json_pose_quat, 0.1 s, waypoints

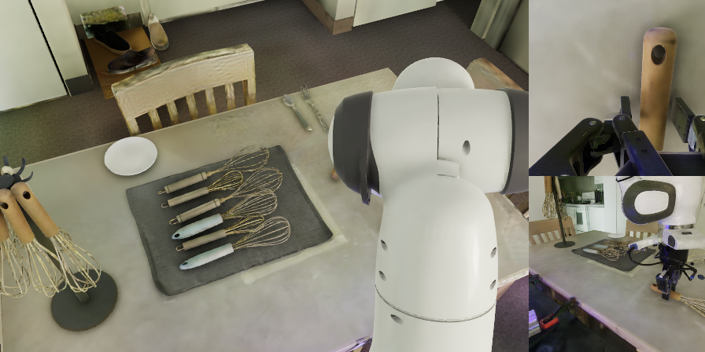R 403 -358 19, -2 -8 -100, 99 -14 -1, 41. Camera -28 204 958, 59 -24 -77, -37 -93 0
{"arm": {"position": [0.403, -0.358, 0.019], "rotation": [0.026, 0.754, 0.655, -0.034], "gripper": 0.041}}

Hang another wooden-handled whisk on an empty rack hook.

{"arm": {"position": [0.404, -0.359, 0.018], "rotation": [0.026, 0.752, 0.657, -0.033]}}
